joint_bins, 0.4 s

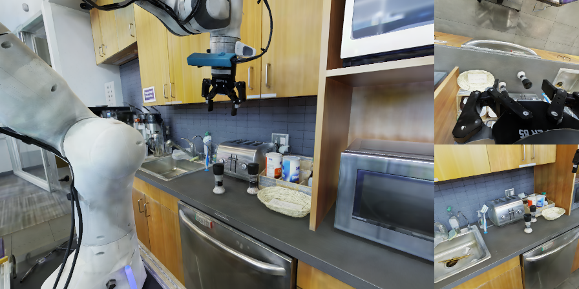R joints 2 -42 -11 -141 4 106 -15, 361 -32 406, 12 19 -97, -13 98 17, 87. Camera -118 -436 421, 73 66 -18, 66 -75 -3

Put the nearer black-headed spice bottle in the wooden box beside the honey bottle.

137 157 137 116 125 192 137 255
